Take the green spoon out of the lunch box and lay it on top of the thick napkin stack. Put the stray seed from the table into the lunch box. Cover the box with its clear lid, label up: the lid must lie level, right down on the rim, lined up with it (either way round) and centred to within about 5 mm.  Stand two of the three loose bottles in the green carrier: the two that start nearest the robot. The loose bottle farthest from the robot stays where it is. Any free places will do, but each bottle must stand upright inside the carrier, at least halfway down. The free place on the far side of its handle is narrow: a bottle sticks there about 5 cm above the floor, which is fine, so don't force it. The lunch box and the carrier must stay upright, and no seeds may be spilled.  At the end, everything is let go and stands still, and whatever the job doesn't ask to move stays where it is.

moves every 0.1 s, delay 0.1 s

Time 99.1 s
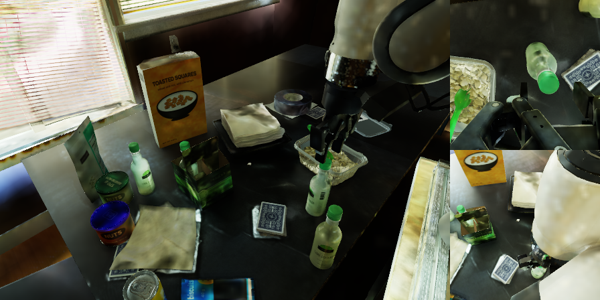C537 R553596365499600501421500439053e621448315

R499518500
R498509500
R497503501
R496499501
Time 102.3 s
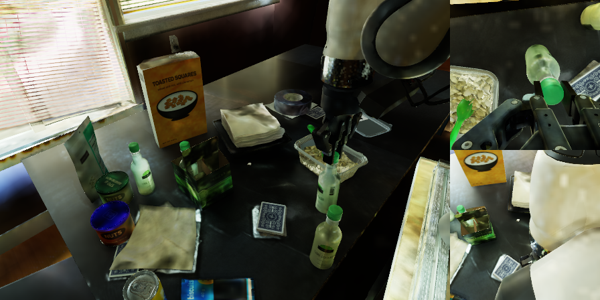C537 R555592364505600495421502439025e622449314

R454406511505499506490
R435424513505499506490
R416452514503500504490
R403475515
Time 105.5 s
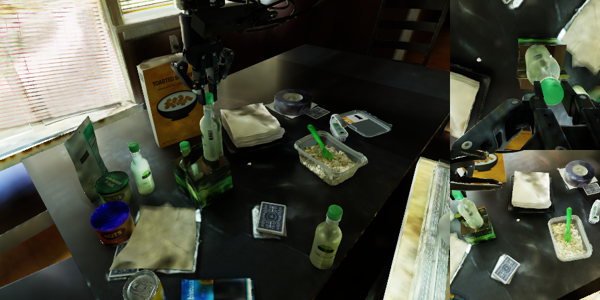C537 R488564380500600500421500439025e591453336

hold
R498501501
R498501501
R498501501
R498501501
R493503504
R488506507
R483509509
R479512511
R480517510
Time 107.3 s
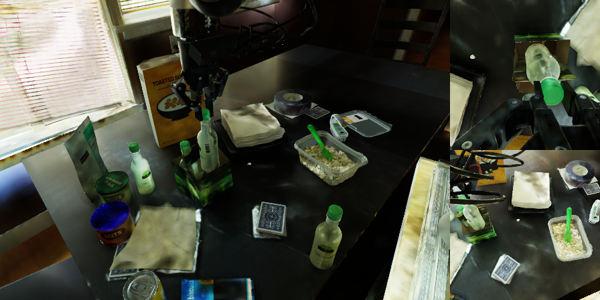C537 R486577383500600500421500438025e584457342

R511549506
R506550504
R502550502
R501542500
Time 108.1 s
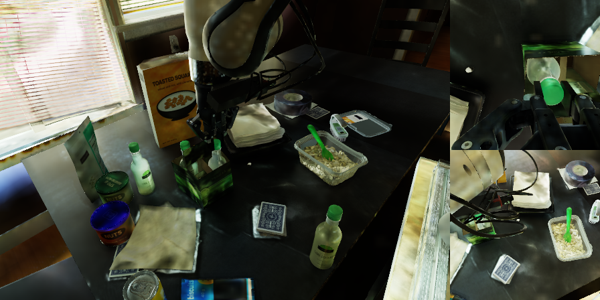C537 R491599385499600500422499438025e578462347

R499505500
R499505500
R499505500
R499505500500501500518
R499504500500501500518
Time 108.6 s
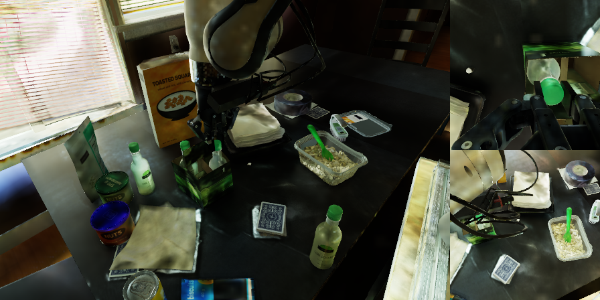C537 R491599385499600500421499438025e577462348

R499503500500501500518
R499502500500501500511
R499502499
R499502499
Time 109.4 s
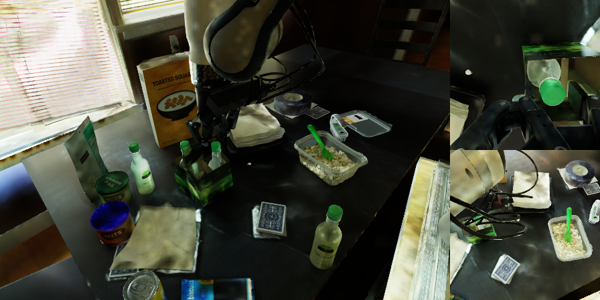C537 R490600385499600500421499439043e578462347

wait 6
R500487500
R499474500
R509456492
R520441482
R541443460498499498500
R558453441498499498500
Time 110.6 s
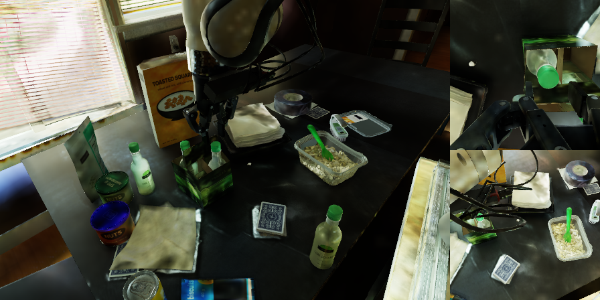C537 R490589384498600502420500439043e583458342

R574470428498498498500
R583483423498498499500
R587490423498498499506
R586493426499498500506
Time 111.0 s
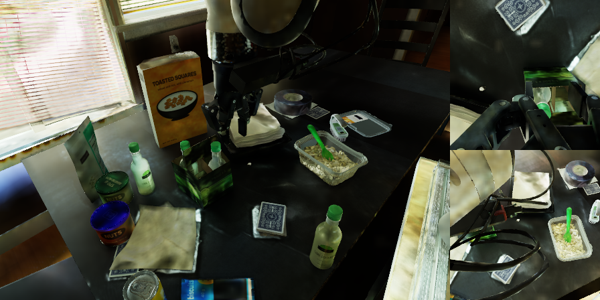C537 R507583365501600500421500439044e598451329

R584494429500498501506
R582495432501498502500
R577498438501498503500
R573500443502498503500
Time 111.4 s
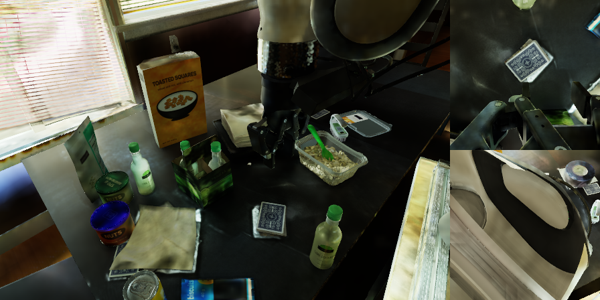C537 R525582347502600498421501438049e615448317

R563505454502499502500
R554509462
R540512476
R528514486
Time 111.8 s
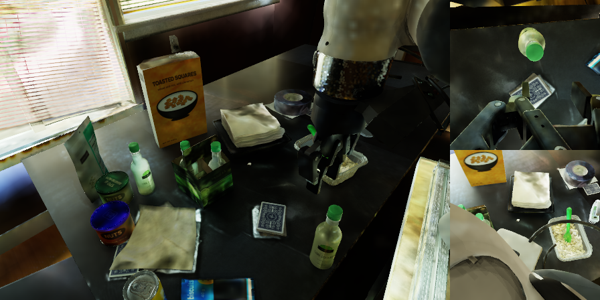C537 R542585331500600500423500437049e635452305

R519511496e508519445
R514507504e503515457
R511503508
R509501506
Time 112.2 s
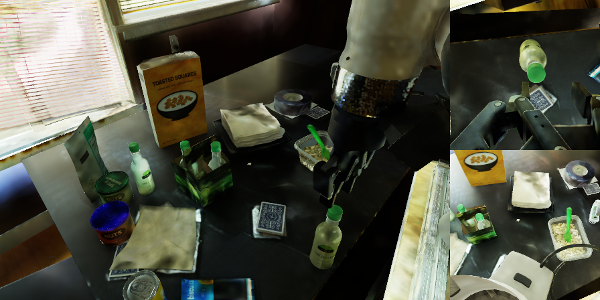C537 R544587329499600501421500438049e638456295

R509501504
R509502503
R508501503
R505501502
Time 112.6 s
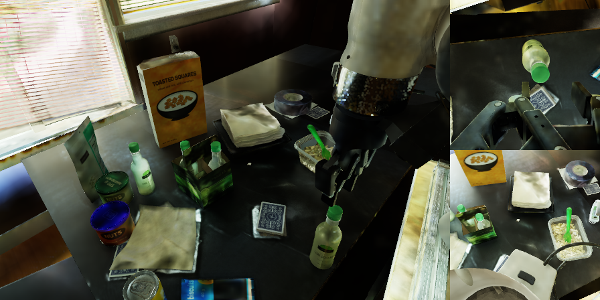C537 R545587330500600500422500438049e638457293

R503500501
hold
Re500498504
Re499497506
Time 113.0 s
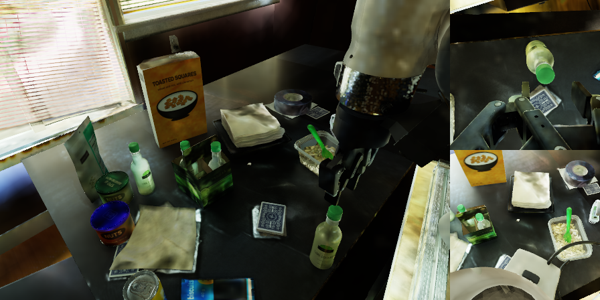C537 R547587331500600501422500437049e639458291

Re498497506
R500511499
R501522498
R501532500
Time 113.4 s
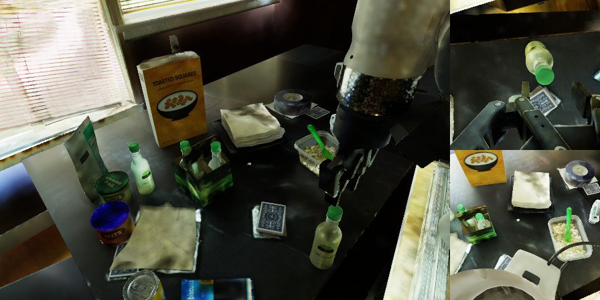C537 R547589330500600500422500437049e637458289

R500537502
R498533502
R496529498
R496521496
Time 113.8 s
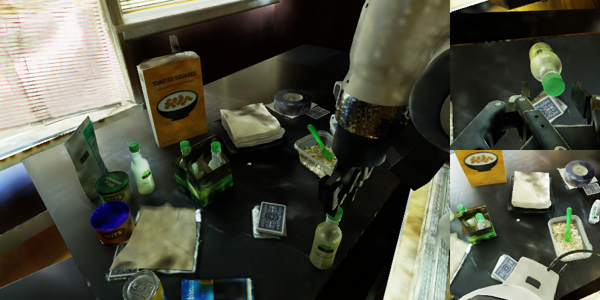C537 R548597331500600502422502437049e628457286

R495514496
R494508496
R493504496
R492503496
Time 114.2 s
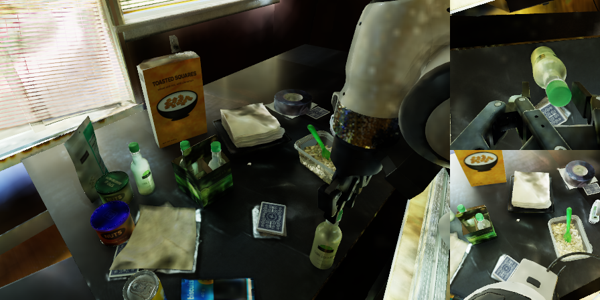C537 R549600331501600501422502437049e623455290

R492502497
R493502496499499501460
R495502496499499501460
R497501498499500500460
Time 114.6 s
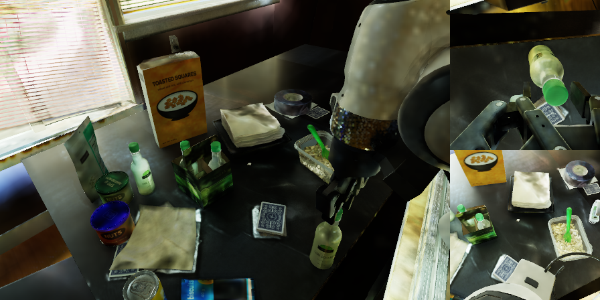C537 R547600330500600501423501437037e621454291

R499500499499500500464
R500500501500500500474
R501500501500500500476
R501500501500500500476
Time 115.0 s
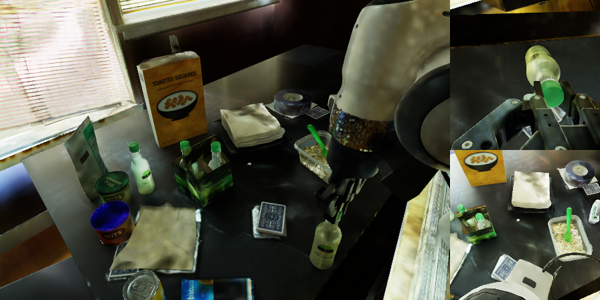C537 R547601330500600500423500437024e621454292

R501500501500500500476
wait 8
R501487500
R501474500
R500449500
R498426501
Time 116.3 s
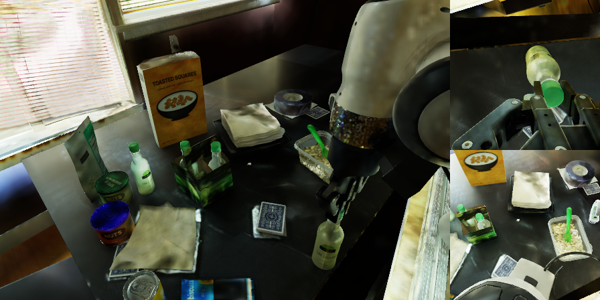C537 R547599330501600498422500438024e624455290

R491408506504498502490
R486399511505499502490
R471411524506500502490
R456428536505502501490e473496495
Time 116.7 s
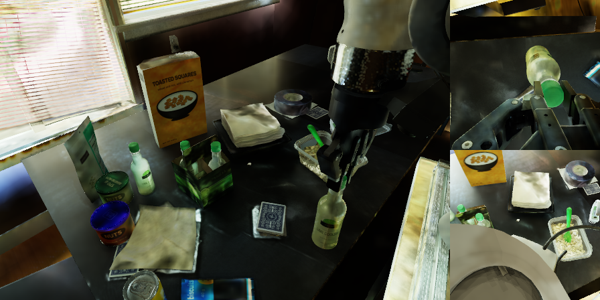C537 R543578331500600497424498435024e637464279

R443454548503503499490e435470521
R433474554500504497490
R425490555498502495490
R417498555497500496490
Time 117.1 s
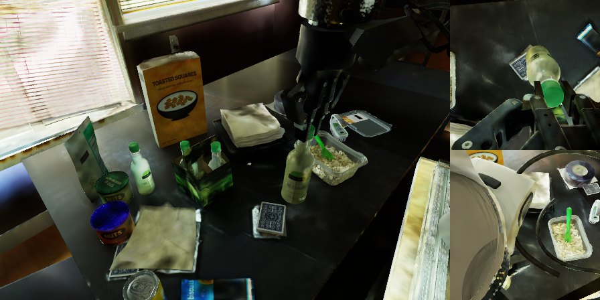C537 R529563344497600503423500437024e627462280

R412501553496500497490
R409500551496501499490
R411499548496502500490
R414498545496502501490
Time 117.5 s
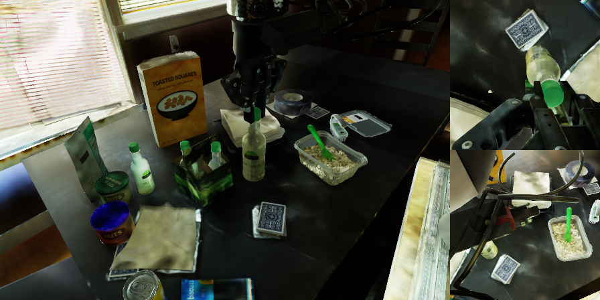C537 R506564363502600503424503435024e603451309

R424498538496503502490
R432499533496504503490
R449501524497504502490
R463502518498504500490
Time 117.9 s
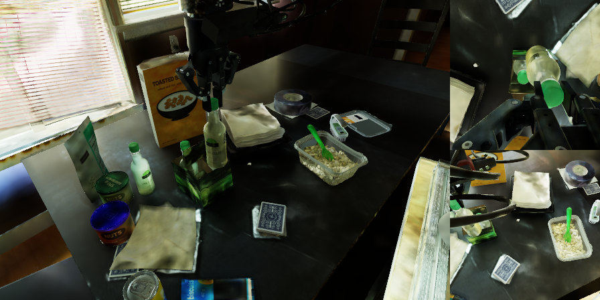C537 R488565374498600499425498434024e595452339

R478500510500503498490
R488497504502503497490
R494495501504503496490
R497493501505503496490
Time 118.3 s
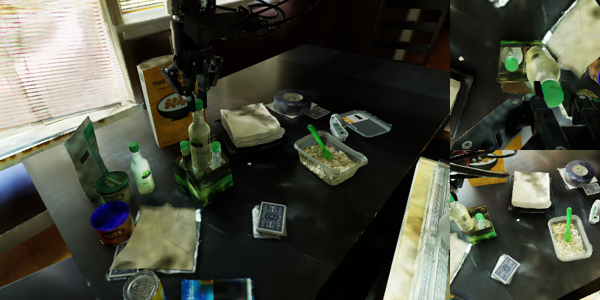C537 R483567376497600495424494435024e593456351

R499493502506503496490
R499493503505503497490
R500494502504503498490
R500496502503502498490
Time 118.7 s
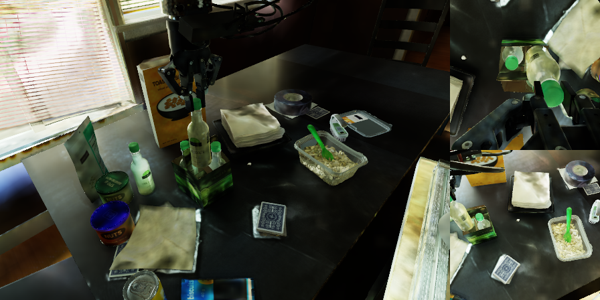C537 R482566376499600498424498436024e592457351

R502497502502502499490
R502498502e499498493
R502499501
R502499500
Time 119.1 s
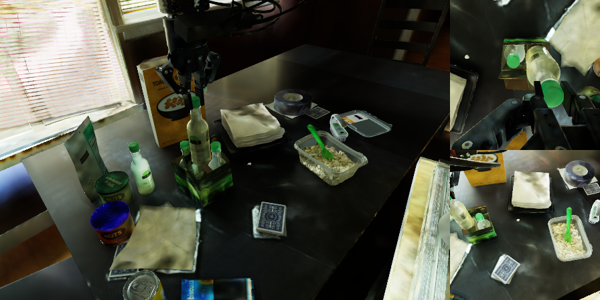C537 R482565377500600500422500437024e591457350

R502499499
R501499498
R502500497
R502501497
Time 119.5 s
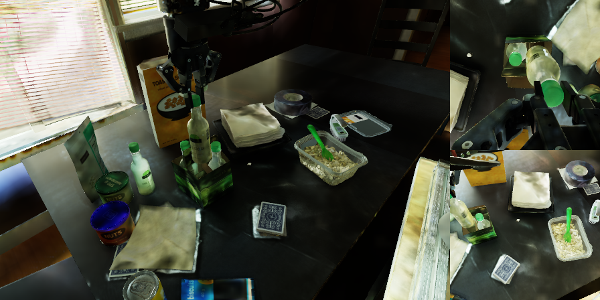C537 R482565377500600500422500437024e591456349

R502501497
R502502498
R501502499
hold
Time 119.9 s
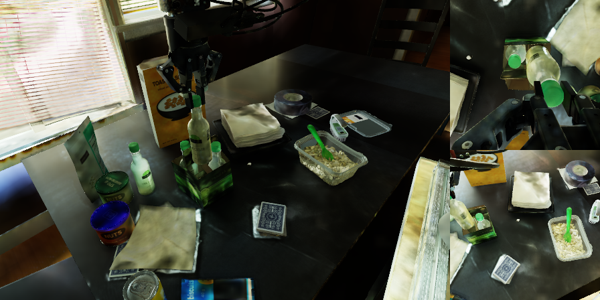C537 R482565376500600500422500438024e591456349

hold
hold
hold
hold
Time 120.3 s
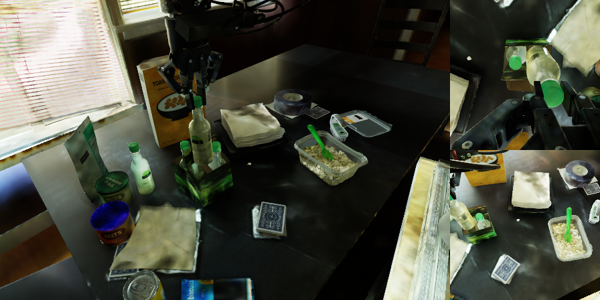C537 R483565376500600500422500437024e592456349

hold
hold
hold
R496503505500499500490
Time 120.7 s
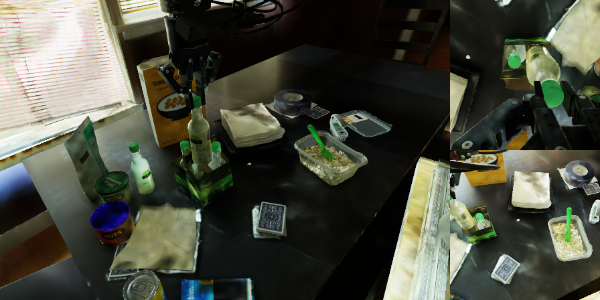C537 R482565377500600500422499437024e591456349

R493506510500498500490
R490511514500497500490
R487515515500497500490
R486520512500497500490
R487524509
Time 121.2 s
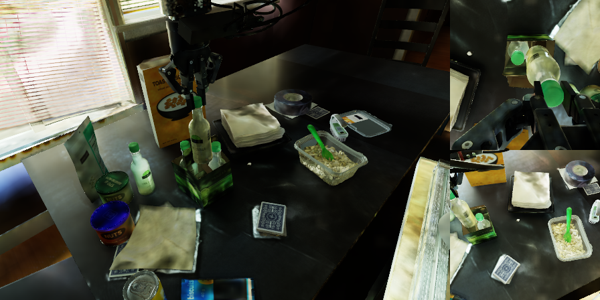C537 R482567379500600500424500435024e590457351

R488527506
R489528505
R490535502
R492541499
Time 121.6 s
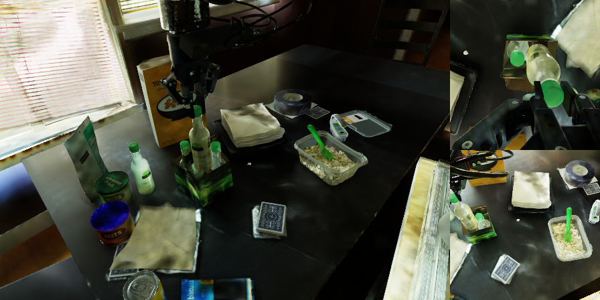C537 R481574380500600499425500433024e588460355

R493549496
R496556496
R497560498
R496560499
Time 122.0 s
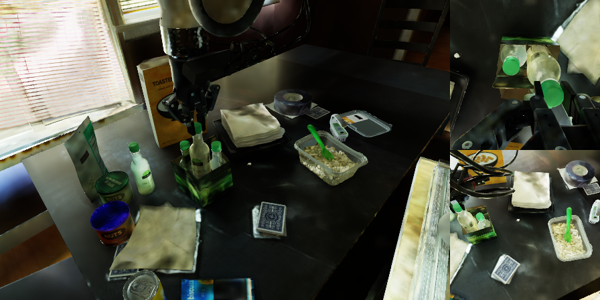C537 R481584378499600500426499433024e585463359

R497550498
R498540497
R498526497
R498515498e492508504
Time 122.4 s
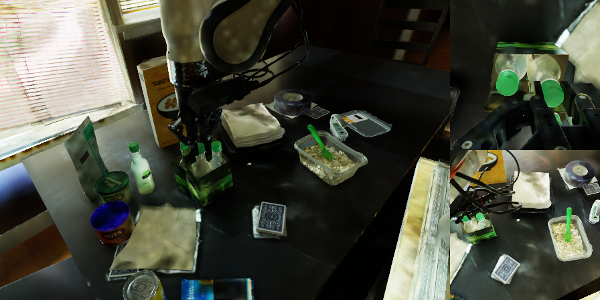C537 R481598378499600499426498433024e581468364

R498509499e493505502
R498506499
R498505498501502499515
R498504498501502499515
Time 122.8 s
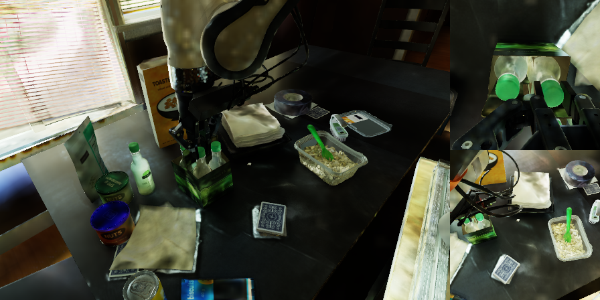C537 R481599378499600499426499433024e580469364

R498504499501502499515
R499504500501501499508
R499504500
R500504500
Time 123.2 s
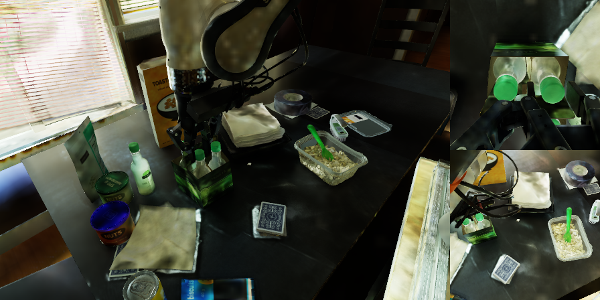C537 R481599377499600500425500434039e580469364

R500504500
R500503500
R499502500
hold
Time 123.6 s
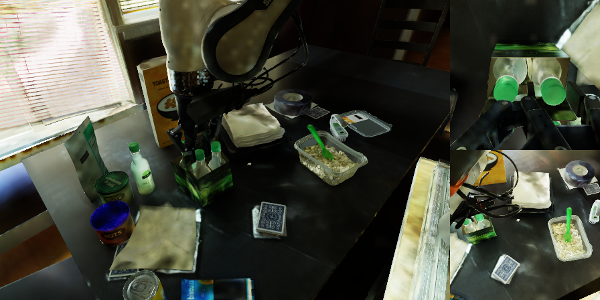C537 R481600377499600500425500434039e580469364

hold
hold
hold
hold
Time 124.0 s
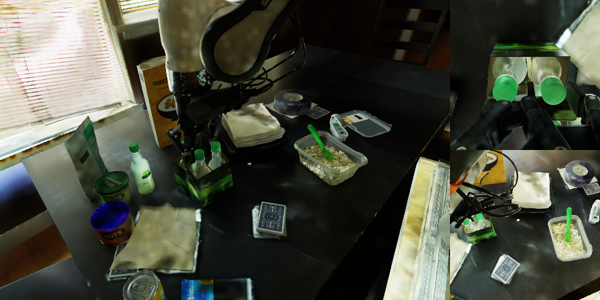C537 R480600377500600500425500434039e579470365

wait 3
R501487500
R501475500
R515461505500504500500
R530451511500507501500
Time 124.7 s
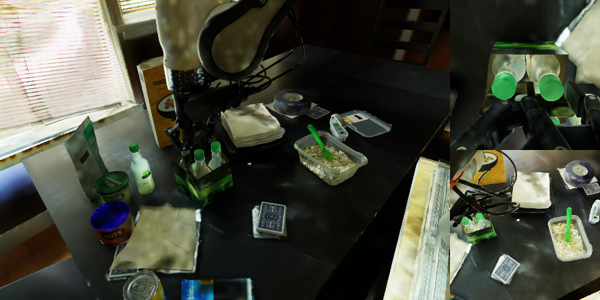C537 R479597378500600500424500435039e581468363

R556457521500510501500
R579469528501511500500
R595483532502511499500
R600492532502510500500
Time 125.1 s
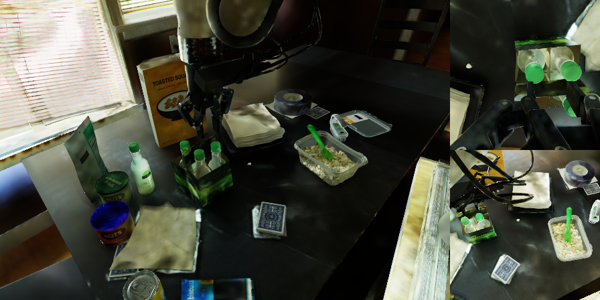C537 R490587385500600499418499443039e589461358

R599497531503511502500
R598498531504512502500
R598498532505513502500
R597497532506513501500
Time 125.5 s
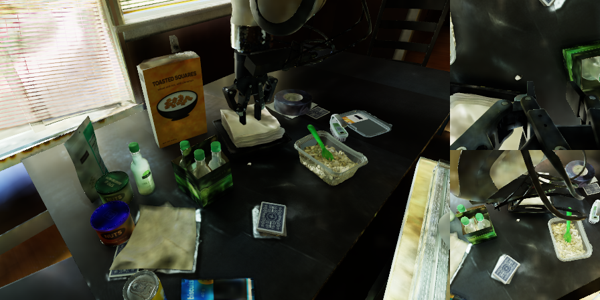C537 R519587397499600498411498455039e599453345

R596497534507513501500
R596498536507513501500
R593506535507514501500
R591515535506515501500
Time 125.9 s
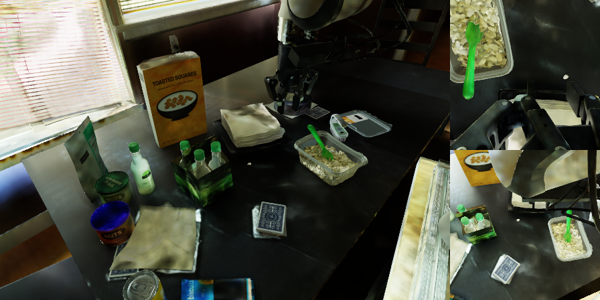C537 R544587408500600501405500468039e603450335

R576531528505512501500
R563543522504509502500
R541550513503504502500
R523553506501503502500
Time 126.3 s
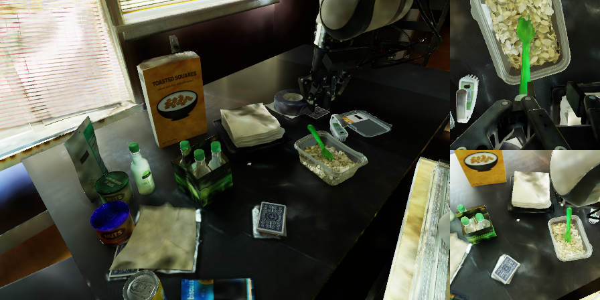C537 R565595416501600505403503477039e606450339

R507545501500502503500
R499537500500502504500
R496522501500502504500
R496512503501502503500e499505514
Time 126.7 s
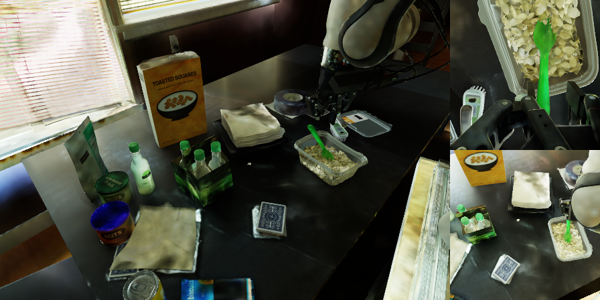C537 R568607416501600504403502477039e610453351

R496504504501502503500e497502505
R496501503502501502500
R496500502502502502500
R497500502502502502500
